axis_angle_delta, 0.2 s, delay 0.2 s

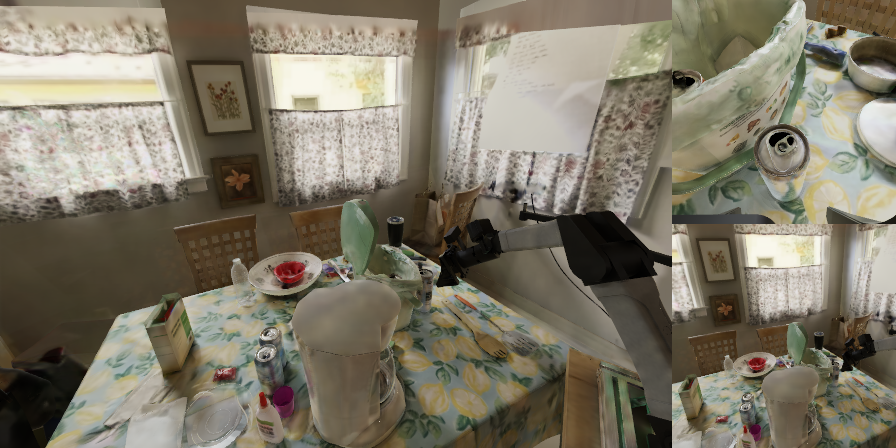R 477 -314 144, 81 9 -58, 9 -100 -3, 73. Camera 235 469 662, 63 -69 -36, -75 -65 -7

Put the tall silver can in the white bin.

position: 0.5 -0.1 0.3; rotation: -0.35 -0.60 0.72 1.1; gripper: 7.4
